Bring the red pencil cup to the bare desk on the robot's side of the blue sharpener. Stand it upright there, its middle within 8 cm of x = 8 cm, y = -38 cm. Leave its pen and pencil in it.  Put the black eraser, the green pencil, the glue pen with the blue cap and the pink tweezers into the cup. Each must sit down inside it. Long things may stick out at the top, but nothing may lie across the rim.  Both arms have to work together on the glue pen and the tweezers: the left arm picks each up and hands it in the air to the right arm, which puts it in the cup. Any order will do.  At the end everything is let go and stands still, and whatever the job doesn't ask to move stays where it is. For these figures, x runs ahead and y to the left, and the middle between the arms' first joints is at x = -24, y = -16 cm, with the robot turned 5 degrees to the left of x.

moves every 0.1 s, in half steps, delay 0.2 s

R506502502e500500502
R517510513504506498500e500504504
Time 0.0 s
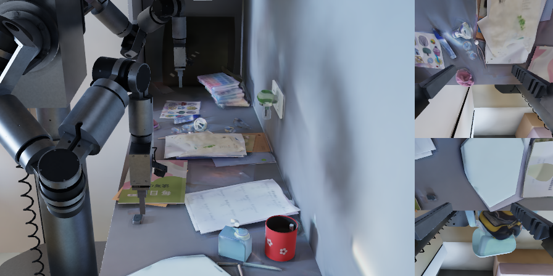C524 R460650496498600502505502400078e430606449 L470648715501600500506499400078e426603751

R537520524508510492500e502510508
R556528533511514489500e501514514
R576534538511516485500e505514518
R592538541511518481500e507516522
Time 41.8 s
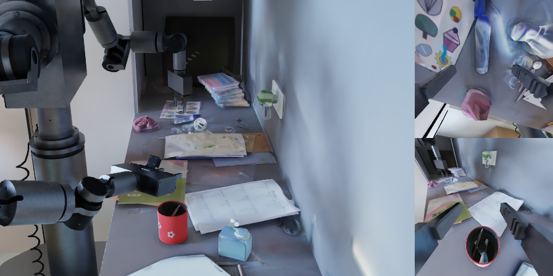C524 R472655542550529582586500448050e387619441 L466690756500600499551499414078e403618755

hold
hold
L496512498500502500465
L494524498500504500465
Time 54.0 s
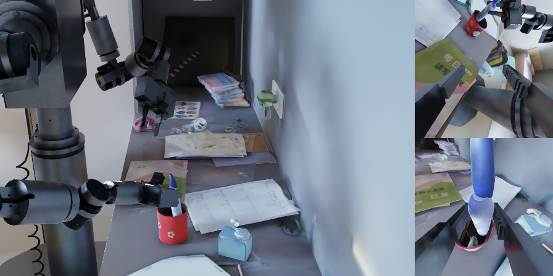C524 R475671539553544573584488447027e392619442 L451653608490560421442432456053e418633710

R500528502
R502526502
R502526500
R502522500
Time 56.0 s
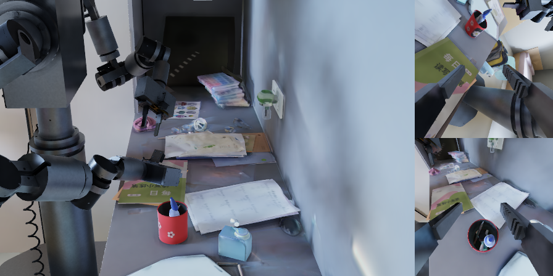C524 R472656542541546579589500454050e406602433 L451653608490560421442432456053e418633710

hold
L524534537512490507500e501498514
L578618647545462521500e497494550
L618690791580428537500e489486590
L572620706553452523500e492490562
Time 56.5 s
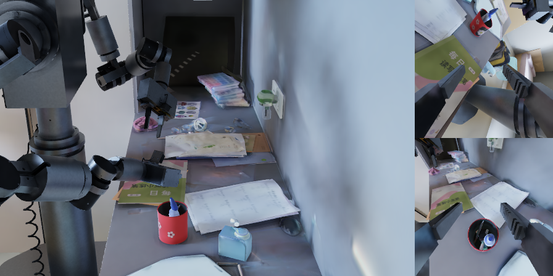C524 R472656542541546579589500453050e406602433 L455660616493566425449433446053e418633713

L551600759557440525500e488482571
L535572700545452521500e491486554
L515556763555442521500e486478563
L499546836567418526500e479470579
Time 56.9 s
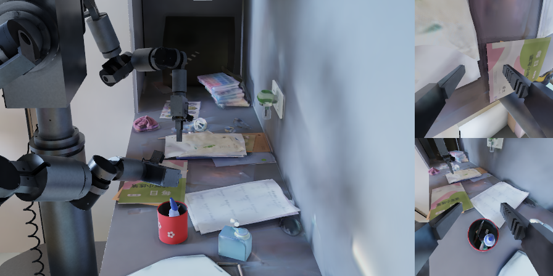C524 R472656542541546579589500453050e406602433 L471688668501592461495462408053e416630728

L490518708541452514500e487480549
L488500599520478507500e495488524
L493500554510486505500e497494512
L499498520504496502500
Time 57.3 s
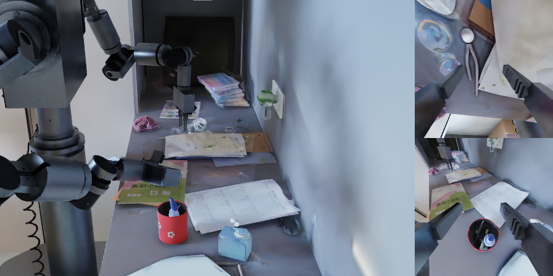C524 R472656542541546579589500453050e406602433 L471695718496600496537497407053e413625739

hold
hold
hold
hold
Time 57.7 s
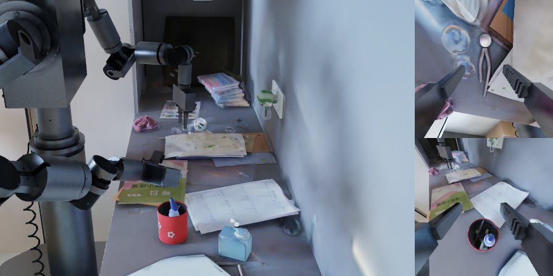C524 R472656542541546579589500453050e406602433 L471695722496600498540500408053e413625740

L500500500500500500473
L500500500500500500473
L500500500500500500491
hold
hold
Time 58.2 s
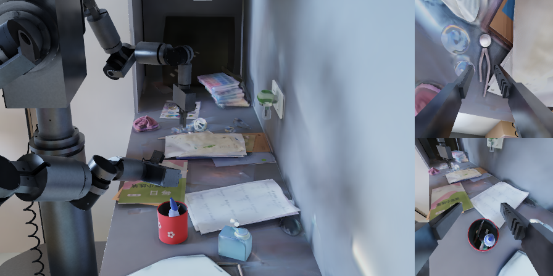C524 R472656542541546579589500453050e406602433 L471695722495600498540500408028e413625740

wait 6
L502516500e498504496
L506542500500498500500e499508490
L506544500e499508488
L502522498e498504496
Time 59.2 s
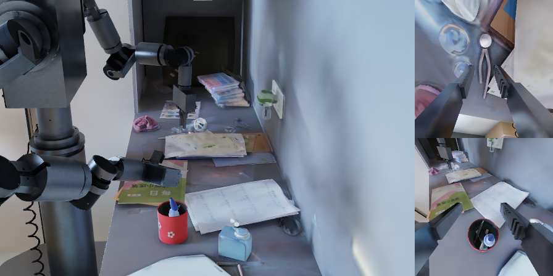C524 R472656542541546579589500453050e406602433 L471697722495600498540500408027e413625740

L500506498
hold
hold
hold
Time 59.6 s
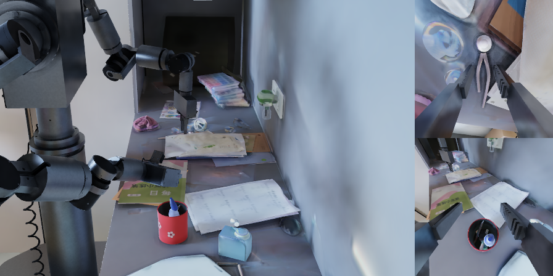C524 R472656542541546579589500453050e406602433 L472702722495600498540500408027e414626738

hold
L498502502
L500504502
L500504500
L500504500
hold
L500502500
L500504500
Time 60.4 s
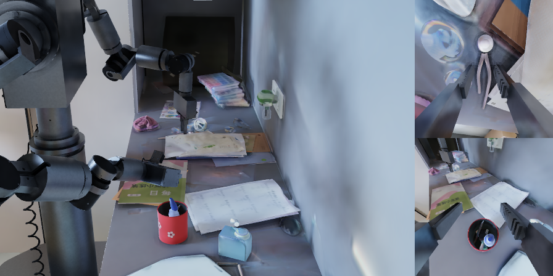C524 R472656542541546579589500453050e406602433 L472703722495600498541500409027e413626738

hold
L500502500
L500504500
hold
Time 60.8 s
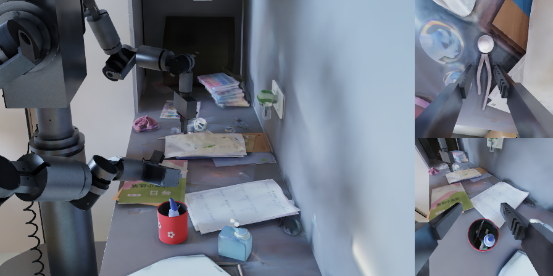C524 R472656542541546579589500453050e406602433 L472703722495600498541500409027e413626738

L500504500
L500504500
hold
L500502500
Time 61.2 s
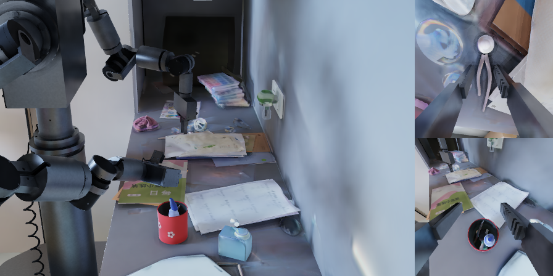C524 R472656542541546579589500453050e406602433 L472704722495600498541500409027e413626738

hold
L500502500
L500504500
hold
L500502500
L500504500
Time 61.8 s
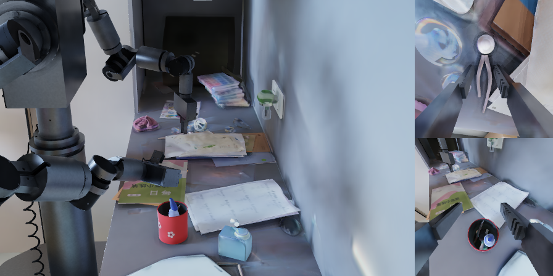C524 R472656542541546579589500453050e406602433 L472705722495600498541500409027e413626738

hold
hold
L500502500
L500504500
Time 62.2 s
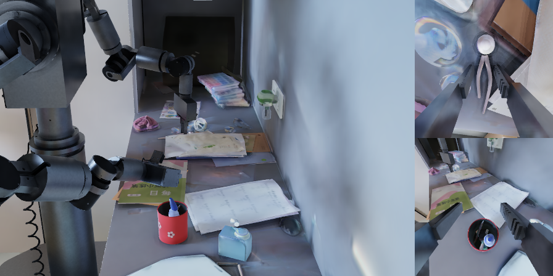C524 R472656542541546579589500453050e406602433 L472705722495600498541500409027e413626738

L500504500
L500504500
L500500500
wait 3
L500498500
hold
L498500500500500500474
L500500500500500500474
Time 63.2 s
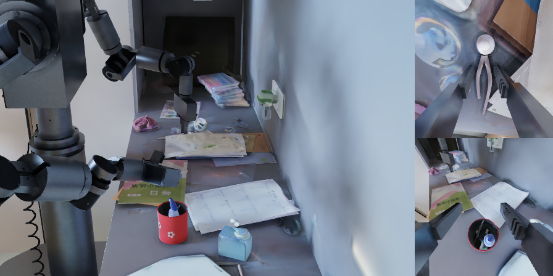C524 R472656542541546579589500453050e406602433 L472705722495600498540500409027e413626738

L500498500500500500483
L500498500500500500483
L500500500500500500483
L498498504500508500490
L498496508500514500490
L498458502498506500490
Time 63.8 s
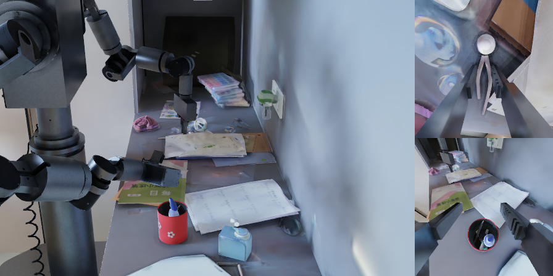C524 R472656542541546579589500453050e406602433 L472705722496600498539499408019e413626738

L498420492496498502490
L497412478486494503490
L496414462478488505490
L496416458476486507490
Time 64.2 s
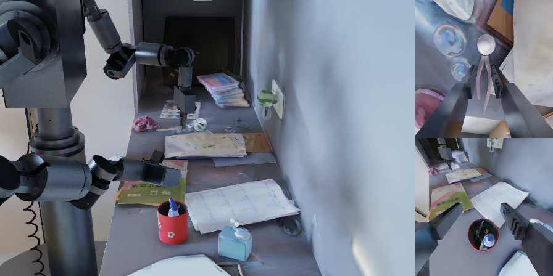C524 R472656542541546579589500453050e406602433 L471695720494600494536497407019e414624741

L498416458474488507490
L499450476486494503490
L500486494
hold
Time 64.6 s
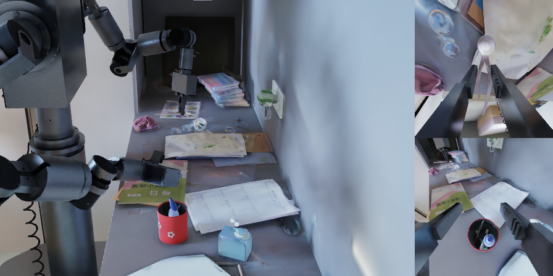C524 R472656542541546579589500453050e406602433 L471678713492597477545483412018e416621742

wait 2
L499504482494498502490e500502496
L496512430482492505490e503508486
L492518365465484512490e506516470
L483514311453478521490e510520457
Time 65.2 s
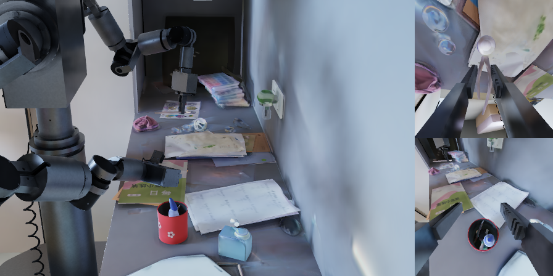C524 R472656542541546579589500453050e406602433 L470677709491596473547480414018e417621740

L477496276444472531490e513522447
L470472254437466543490e512524439
L466448252439462555490e510524432
L469428272444462561490e508520432
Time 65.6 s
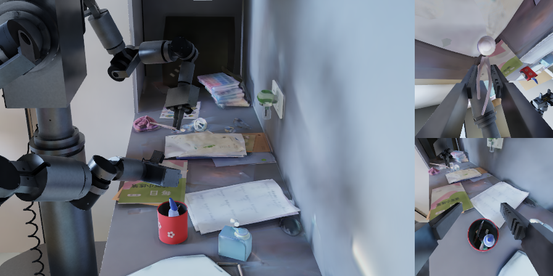C524 R472656542541546579589500453050e406602433 L466677660482572433572463441018e419626730

L475418298450464565490e506518436
L484418329456466566490e503514440
L494428365467472560490e501510448
L499446406477482547490e502506460
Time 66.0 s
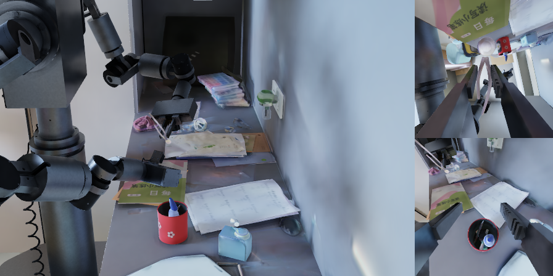C524 R472656542541546579589500453050e406602433 L461661615480531407596489476018e420630717

L501468446486490527490e501502476
L499488480495496510490e498502492
hold
hold
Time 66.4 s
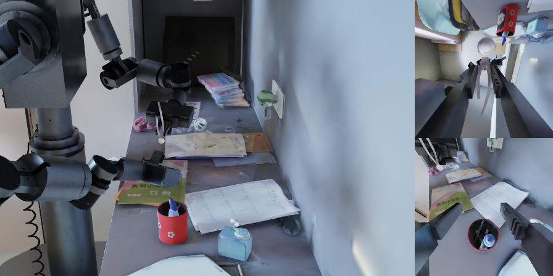C524 R472656542541546579589500453050e406602433 L461653603483516403598509485018e421631710

hold
hold
R499498514502498500500e508506506
R499490552508492496500e521526521
R496476600516486493500e536550544
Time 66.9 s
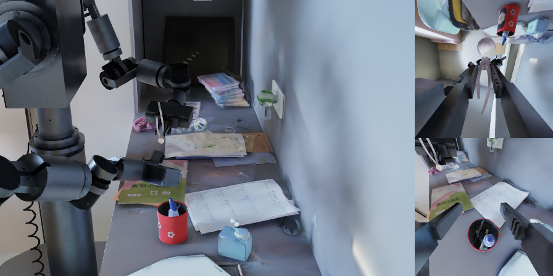C524 R472656543541546579589500454050e408604435 L460653602483516403598509485018e421631710

R490462638523480489500e548566567
R483446661525476487500e555570585
R472432669527476488500e557564597
R465424662527476486500e548558603
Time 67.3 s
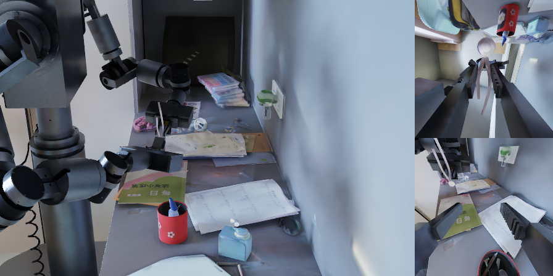C524 R470648569532531589594500466050e415614447 L460653602483516403598509485018e421631710

R460424644525480487500e541544596
R464434612519484491500e532530580
R476458567512490497500e521514549
R491482526504496498500e507504518
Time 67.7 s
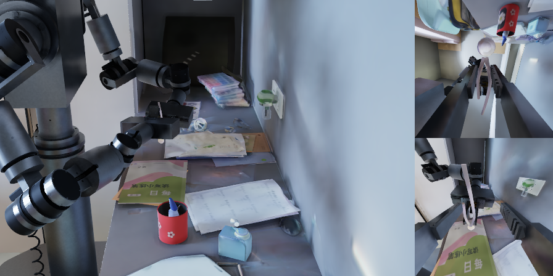C524 R463635596521514597598496479050e423624463 L460653602483516403598509485018e421631710

R498496504
hold
hold
hold
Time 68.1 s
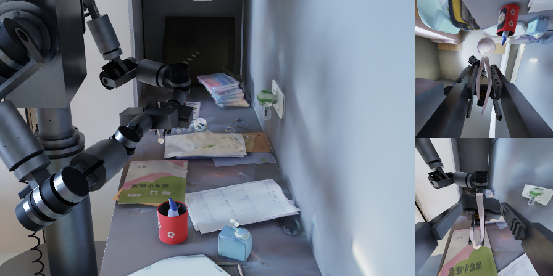C524 R461631602518510598598495482050e425625469 L460653602483516403598509485018e421631710

R500500500500500500460
R500500500500500500460
R500500500500500500470
R500500500500500498486
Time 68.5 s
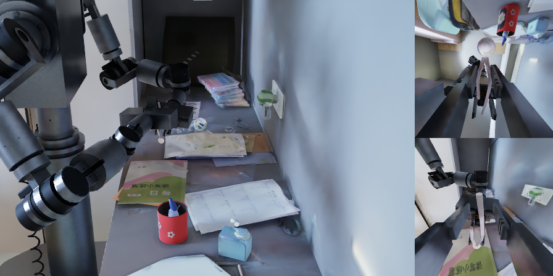C524 R461631602518510598598495482014e425625469 L460653602483516403598509485018e421631710

R500500500500500498493
R500500500500500500493
R500500500500500500493
hold
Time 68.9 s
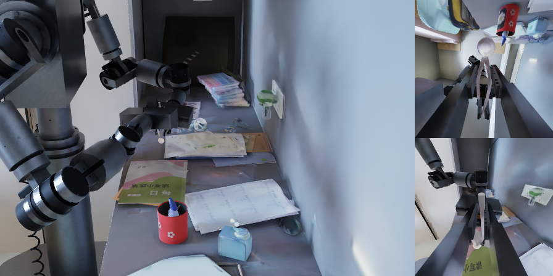C524 R461631602518510598598495482008e425625469 L461653602484516403598510485018e421631710

hold
hold
hold
L502500500500500500535
L502500500500500500535
L500500500500500500522
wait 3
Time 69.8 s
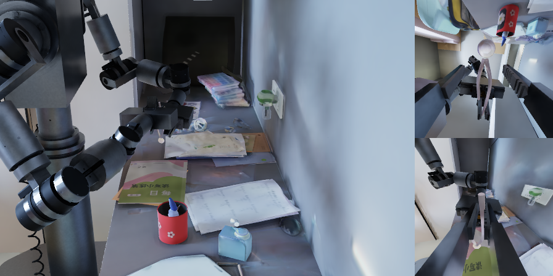C524 R461631602519510598598495482008e425625468 L461654602484516403598510485053e421631710

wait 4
R507506488498502502493e505492490
R524524457488508507493e512472465
R547548417477516517493e520444433
R563562375467524522493e517420413
R569566344463532524493e508406402
R564564327464538528493e489406407
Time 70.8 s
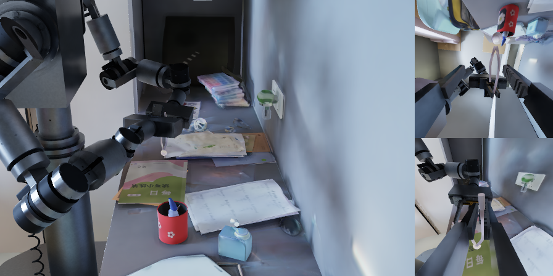C524 R470640586527528592596502472008e427615457 L461654602484516403598510485053e421631710

R547552334468536526493e478416423
R532538358475534523493e473430438
R515522409485522515493e480458465
R506508464494508504493e491484487
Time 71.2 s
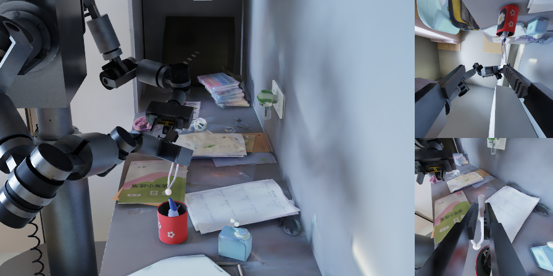C524 R479650556539552576586510449008e426600442 L461654602484516403598510485053e421631710

R502502494
hold
hold
hold
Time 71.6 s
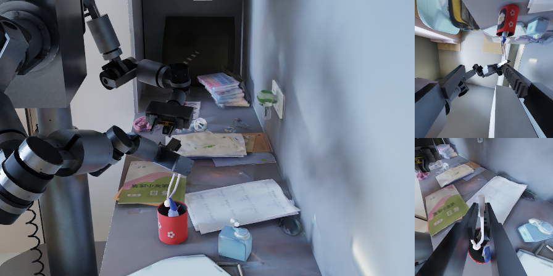C524 R481652548542557570581510443008e423595438 L461654602484516403598510485053e421631710

R498512500500500500507
R498524500
R496528500
R496528500
R496528500
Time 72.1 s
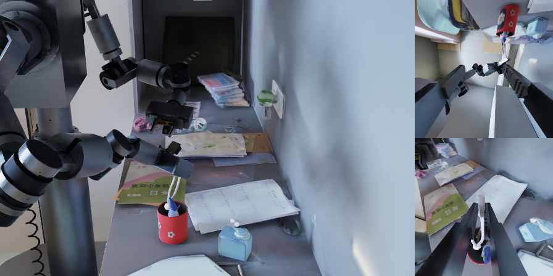C524 R481655548543557570581510443008e423597438 L461654602484516403598510485053e421631710

R494528500
R496524500
R496524498
R496528498
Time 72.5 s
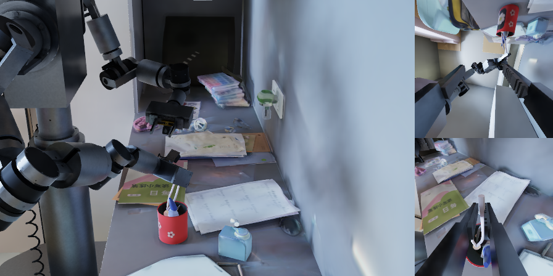C524 R480661547543557570581510443008e420601439 L461654602484516403598510485053e421631710

R494528498
R494528498
R494528498
R494528498
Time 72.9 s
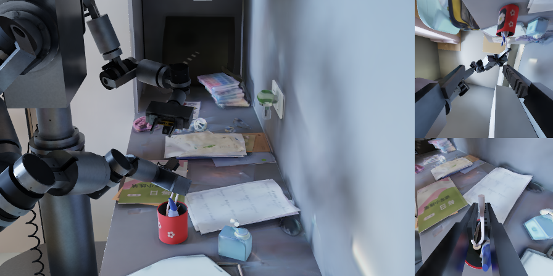C524 R479667547543557570581510443008e418605440 L461654602484516403598510485053e421631710

R496524498
R498512498500500502514
R498504500500500502510
hold
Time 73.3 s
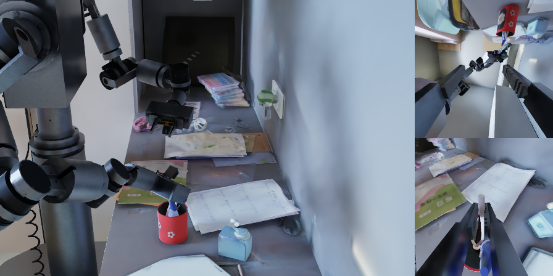C524 R478672546543557570581510443013e416608441 L461654602484516403598510485053e421631710

hold
hold
hold
R487474479
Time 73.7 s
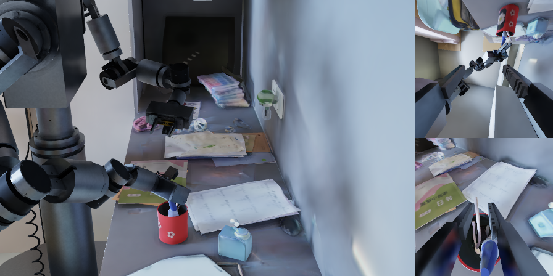C524 R478672546542557570581510443018e416608441 L461654602484516403598510485053e421631710

R474446456
R478434467503494490532
R485430489505488482532
R486428505507484480513
